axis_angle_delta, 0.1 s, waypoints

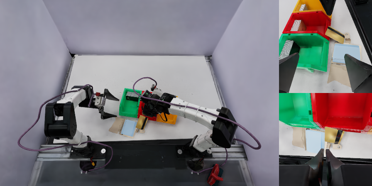R 191 -20 134, 39 23 -89, -20 -92 -33, 3. L 215 146 156, -5 -99 -16, -99 7 -14, 90. Camera -169 17 957, 52 -1 -86, 0 -100 1

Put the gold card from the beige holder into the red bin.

right position: -0.3 0.1 -0.5; rotation: 0.47 0.87 0.12 0.5; gripper: 4.3
left position: 0.1 0.0 0.0; rotation: 0.21 -0.65 -0.73 0.5; gripper: 8.9
